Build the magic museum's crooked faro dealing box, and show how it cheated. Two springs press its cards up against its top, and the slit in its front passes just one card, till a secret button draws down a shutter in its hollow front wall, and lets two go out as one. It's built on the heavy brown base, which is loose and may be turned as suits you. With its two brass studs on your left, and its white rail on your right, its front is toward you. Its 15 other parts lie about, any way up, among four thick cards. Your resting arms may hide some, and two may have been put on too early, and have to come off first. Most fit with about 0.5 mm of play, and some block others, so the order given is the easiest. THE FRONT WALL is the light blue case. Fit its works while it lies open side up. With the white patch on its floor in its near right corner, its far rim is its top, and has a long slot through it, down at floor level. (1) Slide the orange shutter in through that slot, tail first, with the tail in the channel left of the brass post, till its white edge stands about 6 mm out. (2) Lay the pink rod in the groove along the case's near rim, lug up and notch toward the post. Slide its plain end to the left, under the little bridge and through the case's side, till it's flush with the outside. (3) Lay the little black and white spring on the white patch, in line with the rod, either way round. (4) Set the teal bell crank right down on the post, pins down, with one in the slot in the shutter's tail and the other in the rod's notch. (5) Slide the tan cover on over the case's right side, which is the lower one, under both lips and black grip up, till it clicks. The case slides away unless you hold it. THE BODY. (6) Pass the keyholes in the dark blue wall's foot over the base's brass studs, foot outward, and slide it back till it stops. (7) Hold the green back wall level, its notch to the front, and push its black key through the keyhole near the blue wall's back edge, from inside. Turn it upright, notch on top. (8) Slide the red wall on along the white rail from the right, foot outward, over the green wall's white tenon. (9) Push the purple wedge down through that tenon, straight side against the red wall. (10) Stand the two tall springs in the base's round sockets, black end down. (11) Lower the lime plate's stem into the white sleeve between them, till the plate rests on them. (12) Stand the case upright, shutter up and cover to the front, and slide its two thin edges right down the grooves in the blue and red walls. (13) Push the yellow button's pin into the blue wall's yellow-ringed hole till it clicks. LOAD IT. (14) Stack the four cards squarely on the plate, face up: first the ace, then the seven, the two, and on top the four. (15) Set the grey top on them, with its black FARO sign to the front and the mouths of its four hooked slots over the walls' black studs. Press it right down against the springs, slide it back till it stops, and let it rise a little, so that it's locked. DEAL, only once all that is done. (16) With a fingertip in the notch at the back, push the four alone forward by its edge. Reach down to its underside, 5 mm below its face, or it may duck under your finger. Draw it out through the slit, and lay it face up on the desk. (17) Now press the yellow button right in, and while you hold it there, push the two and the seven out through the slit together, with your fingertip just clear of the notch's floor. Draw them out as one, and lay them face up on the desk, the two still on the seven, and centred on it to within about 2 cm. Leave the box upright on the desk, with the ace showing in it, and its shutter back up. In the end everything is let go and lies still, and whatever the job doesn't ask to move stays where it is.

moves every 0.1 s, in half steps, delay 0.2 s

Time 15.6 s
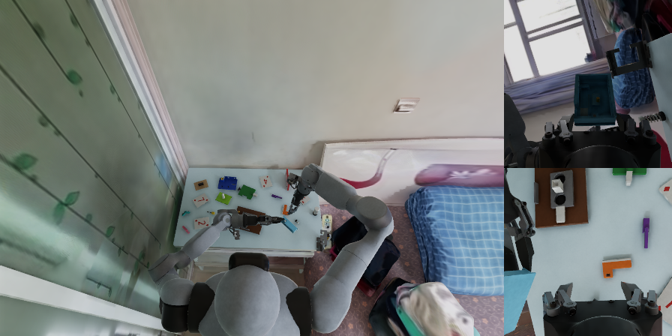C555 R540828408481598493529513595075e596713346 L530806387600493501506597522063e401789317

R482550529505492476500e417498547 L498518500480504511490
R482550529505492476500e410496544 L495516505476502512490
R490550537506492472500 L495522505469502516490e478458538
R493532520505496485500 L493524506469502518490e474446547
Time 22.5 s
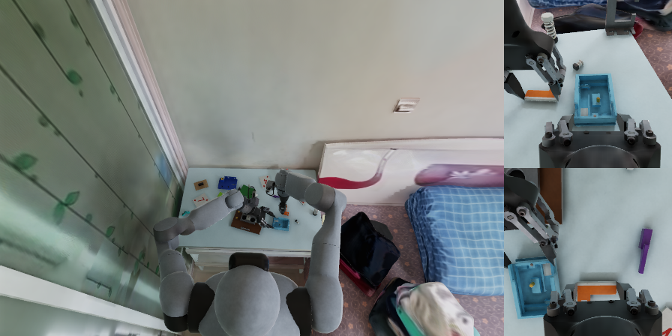C555 R535844416506600497521501598059e561708361 L522845397570571490484501401063e406764346

R499454480500464502490
R498460476500464502490e531464484
R496470468500464500490e537474483
R487478462500466502490
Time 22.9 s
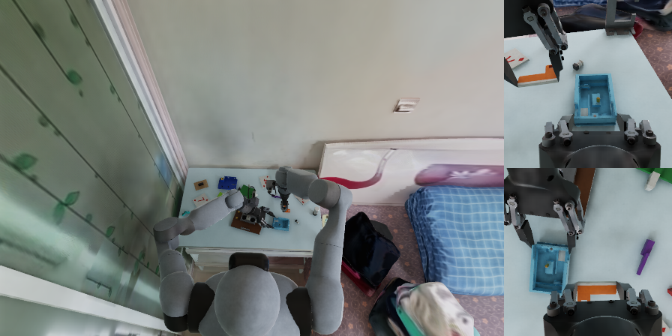C555 R536835413506600499494501600059e563698358 L522845397570571490484501401063e406764346

R485486454499464502490
R491490453500464502490
R492494450500464502490e534486486
R492494448499462502490e538492485
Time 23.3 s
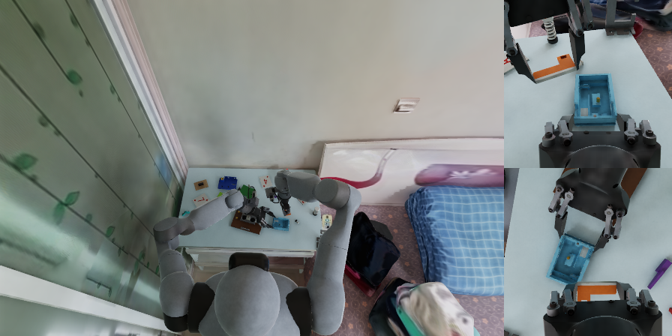C555 R533832405505600501468501595059e568694355 L522845397570571490484501401063e406764346

R486496448499464502490
R484496448500464502490
R488494449500464502490
R492494448500464500490e524492488
